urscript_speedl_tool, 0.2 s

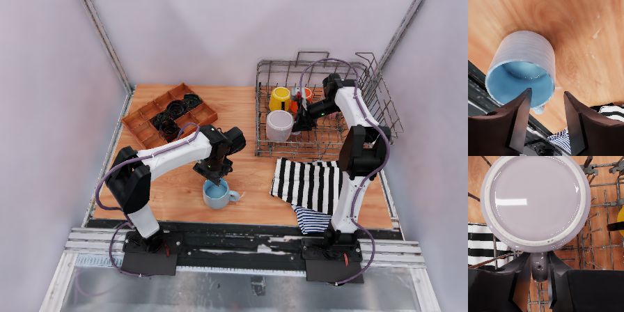R 221 781 606, -78 62 6, 13 6 99, 15. L -55 826 414, -14 98 16, 52 -6 85, 44. Camera 928, -1 85 52, 100 1 0

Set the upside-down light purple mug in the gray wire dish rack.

speedl(in_tool([-0.072, -0.001, 0.054, 0.01, -0.07, 0.02]), a=5) # right
rq_move(255) # right
speedl(in_tool([-0.012, 0.019, 0.067, -0.02, 0.00, -0.04]), a=5) # left
rq_move(132) # left
